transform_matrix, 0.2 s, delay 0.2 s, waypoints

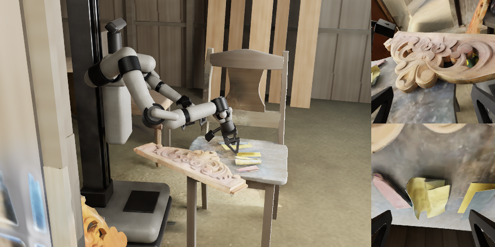R 527 -68 82, 34 6 -94, -12 99 2, 89. L 318 107 110, 3 -96 -27, -95 6 -31, 89. Camera 479 -1818 827, -9 93 -34, 100 10 0
right matrix: -0.933 -0.122 0.338 0.527 -0.109 0.992 0.056 -0.068 -0.342 0.016 -0.940 0.082; gripper: 0.089
left matrix: -0.318 -0.948 0.027 0.318 -0.260 0.060 -0.964 0.107 0.911 -0.314 -0.266 0.110; gripper: 0.089

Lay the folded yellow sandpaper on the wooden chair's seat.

right matrix: -0.934 -0.121 0.337 0.527 -0.109 0.993 0.055 -0.069 -0.341 0.014 -0.940 0.081
left matrix: -0.310 -0.950 0.023 0.315 -0.263 0.063 -0.963 0.108 0.914 -0.305 -0.269 0.111
